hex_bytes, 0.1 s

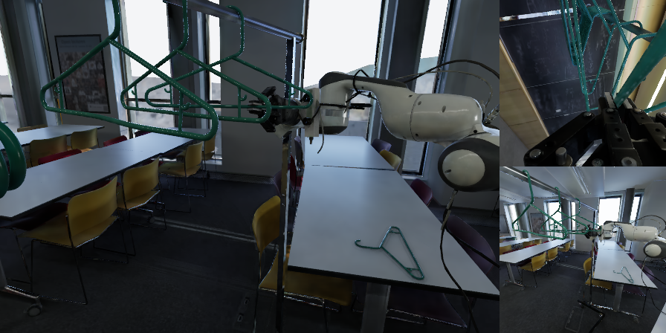R 8 66 763, -67 -15 -73, -1 -98 21, 9. Camera 710, 0 28 96, 100 -1 0

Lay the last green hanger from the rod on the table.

800804804800800800FF9
